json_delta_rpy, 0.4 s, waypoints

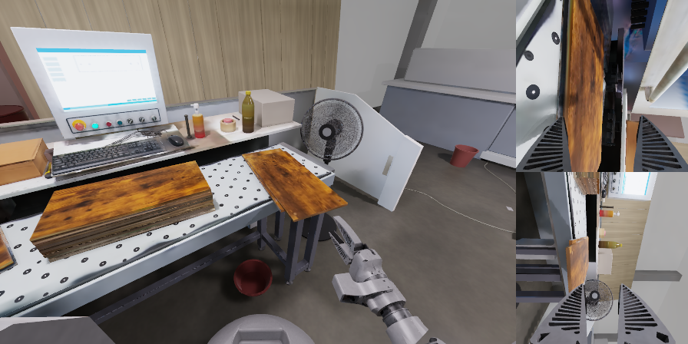R 239 -231 122, 98 19 4, -4 1 100, 59. L 5 953 83, 45 86 -24, 11 21 97, 120. Base. Camera -223 23 615, 85 -1 -53, -1 -100 0

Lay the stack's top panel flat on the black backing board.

{"left": {"position": {"x": -4.2, "y": -5.6, "z": 1.7}, "rotation": {"roll": 0.0, "pitch": -0.1, "yaw": 0.0}}, "base": {"forward": 0.1, "left": 0.1, "turn_left": 0.0}}
